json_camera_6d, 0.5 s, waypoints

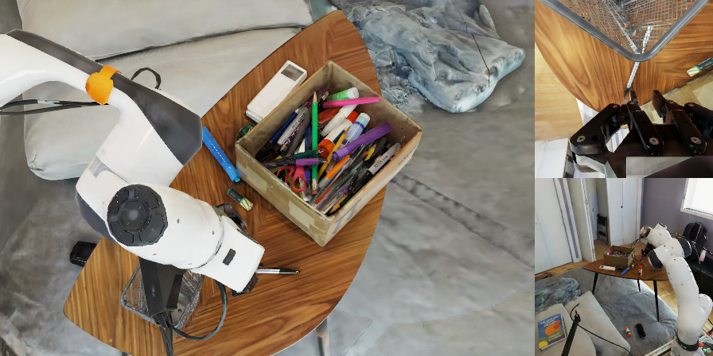R -22 119 1093, 35 24 90, -22 -92 33, 23. Camera 1106, 0 -45 -89
{"arm": {"position": [-0.022, 0.119, 1.093], "rotation": [-0.909, 0.315, 0.274, -0.221, -0.919, 0.326], "gripper": 0.023}}

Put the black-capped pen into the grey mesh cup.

{"arm": {"position": [0.000, 0.130, 1.117], "rotation": [-0.985, 0.060, 0.163, 0.020, -0.892, 0.451], "gripper": 0.023}}
